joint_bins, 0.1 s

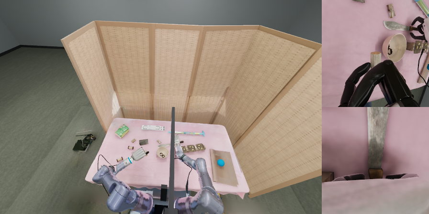R joints 67 -115 39 -40 -20 31 -86, 557 -93 12, 1 6 -100, 95 31 3, 35, tips -10 94 116, -24 124 138, -28 80 91, -40 81 72, -56 80 65. L joints -33 -97 2 -46 114 93 12, 376 182 127, 22 -54 -81, 29 -76 58, 20, tips 28 95 108, 52 117 129, 42 81 76, 52 80 59, 66 80 48. Camera -103 27 1233, 69 4 -72, 8 -100 2

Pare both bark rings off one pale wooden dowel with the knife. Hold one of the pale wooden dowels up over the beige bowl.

127 134 128 116 137 133 120 102 128 128 128 128 128 128 128 128 128 128 128 128 128 128 128 128 128 128 128 128 128 128 0 128 128 128 128 128 128 128 128 128 128 128 128 128 128 128
